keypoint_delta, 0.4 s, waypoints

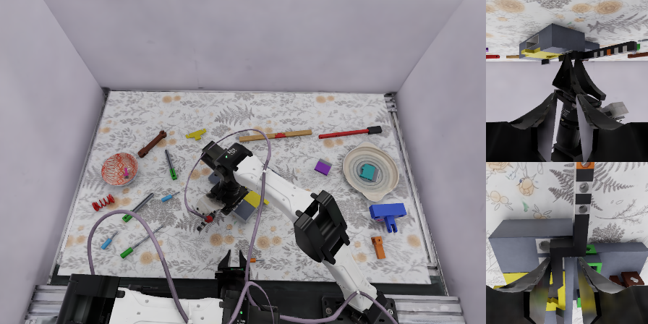R -40 845 307, -20 96 -18, -78 -4 62, 28. L -24 778 123, 1 76 65, -100 0 1, 23. Camera 909, 0 89 46, 100 0 0

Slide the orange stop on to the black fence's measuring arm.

R511456510494499503501500498 L474488560455520448455514489
